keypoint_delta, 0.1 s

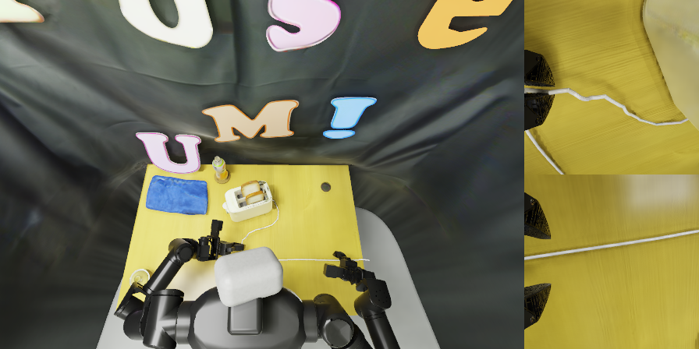R 341 1284 168, -16 91 37, 17 -35 92, 49. L -87 1330 247, 64 74 21, 76 -57 -30, 4. Camera 1367, 0 90 43, 100 0 0

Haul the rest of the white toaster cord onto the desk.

R539542529544506443522529460 L500500500497503501504497498
